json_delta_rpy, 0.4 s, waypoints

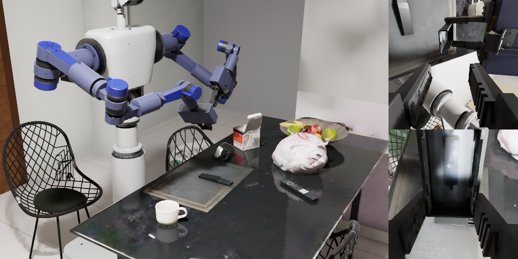R 379 102 246, 1 64 -77, 99 11 11, 33. L 359 190 334, 0 -70 -71, 1 -71 70, 29. Camera 1347 -1410 891, -53 78 -34, 83 56 0

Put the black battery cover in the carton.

{"right": {"position": {"x": -18.1, "y": 21.8, "z": 33.5}, "rotation": {"roll": 4.8, "pitch": 6.5, "yaw": -5.2}, "grip": 0.00}, "left": {"position": {"x": 0.0, "y": 0.0, "z": -0.1}, "grip": 0.36}}
